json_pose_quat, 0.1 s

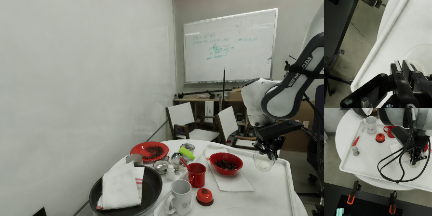R 362 -166 157, -30 -13 -95, 82 48 -32, 6. Camera 408 580 546, 55 -80 -24, -83 -55 -6
{"arm": {"position": [0.362, -0.166, 0.157], "rotation": [0.097, -0.495, -0.853, 0.130], "gripper": 0.006}}

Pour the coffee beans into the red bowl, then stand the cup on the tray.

{"arm": {"position": [0.345, -0.165, 0.141], "rotation": [0.141, -0.486, -0.862, 0.023], "gripper": 0.000}}
